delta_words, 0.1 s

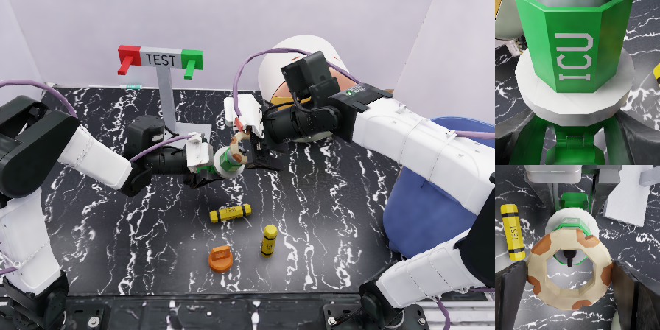R 27 488 517, -77 60 22, -14 -49 86, 70. L -27 611 576, 95 19 23, 11 47 -87, 46. Camera 708, 4 72 69, 100 -6 0

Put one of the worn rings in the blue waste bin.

R right 63 up 40 away 5 tipnear 9 cw 17 tipleft 2 close 41 L left 3 away 3 ccw 1 close 11
